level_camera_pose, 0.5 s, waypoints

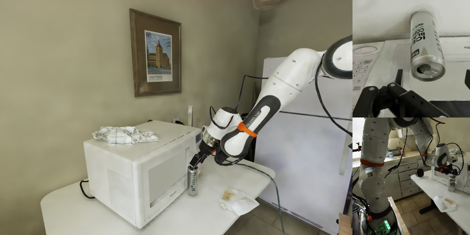R 95 434 788, -36 89 29, -62 1 -78, 87. Camera 608, 0 23 97, 100 1 0
R524609447464589529438501422087

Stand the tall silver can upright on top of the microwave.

R521622450464588529438500422088
